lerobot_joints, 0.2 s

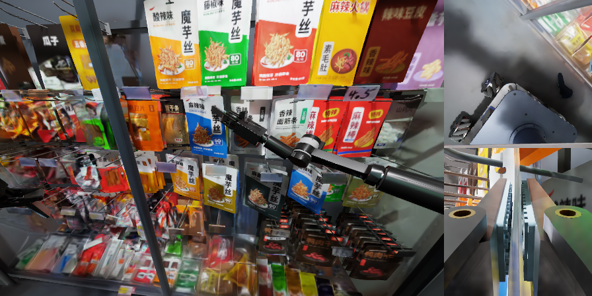R joints 6 55 -78 57 -27 40, 657 18 434, 45 79 42, 87 -50 2, 5. L joints -55 -3 -110 76 -126 119, 344 490 197, 29 -1 -96, 60 -78 19, 84. Torso joints 81. Base. Camera 93 -1 503, 93 0 -38, -1 -100 -1
{"right_j1.pos": 5.6, "right_j2.pos": 55.0, "right_j3.pos": -78.2, "right_j4.pos": 57.0, "right_j5.pos": -26.6, "right_j6.pos": 40.3, "right_grip.pos": 6, "left_j1.pos": -54.9, "left_j2.pos": -3.0, "left_j3.pos": -110.2, "left_j4.pos": 76.3, "left_j5.pos": -125.7, "left_j6.pos": 119.1, "left_grip.pos": 100, "t1.pos": 80.8, "forward.pos": 0.0, "left.pos": 0.0, "turn_left.pos": 0.0}

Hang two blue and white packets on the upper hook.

{"right_j1.pos": 5.6, "right_j2.pos": 55.0, "right_j3.pos": -78.2, "right_j4.pos": 57.0, "right_j5.pos": -26.6, "right_j6.pos": 40.3, "right_grip.pos": 34, "left_j1.pos": -54.9, "left_j2.pos": -3.0, "left_j3.pos": -110.2, "left_j4.pos": 76.3, "left_j5.pos": -125.7, "left_j6.pos": 119.1, "left_grip.pos": 100, "t1.pos": 80.8, "forward.pos": 0.0, "left.pos": 0.0, "turn_left.pos": 0.0}
